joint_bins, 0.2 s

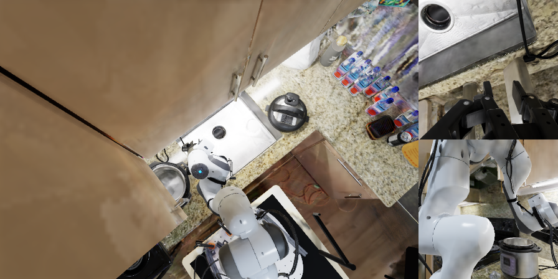R joints 34 3 -51 -143 -44 175 60, 563 -140 339, 45 -28 -85, 55 83 2, 26. Camera 300 -9 1690, 17 -14 -98, -64 -77 0

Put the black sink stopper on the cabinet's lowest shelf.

102 132 155 129 172 129 84 89
